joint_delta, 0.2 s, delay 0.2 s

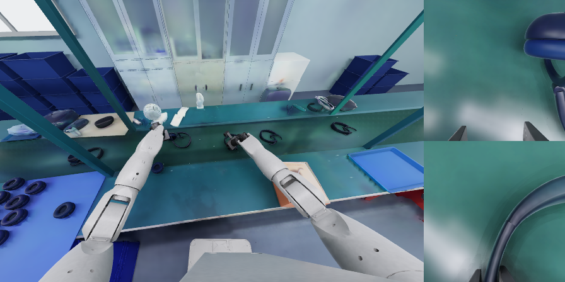R joints -40 -14 41 48 -5 -34 35, 770 -60 13, 39 42 -82, 75 -66 1, 11. L joints 29 31 -19 -73 81 48 -59, 732 431 127, 44 28 -85, 48 -88 -4, 35. Torso joints -240. Base. Camera 160 62 775, 65 1 -76, 0 -100 -1

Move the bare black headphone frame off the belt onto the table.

R502499498510500487500489 L501500501500500498500501 B500500500
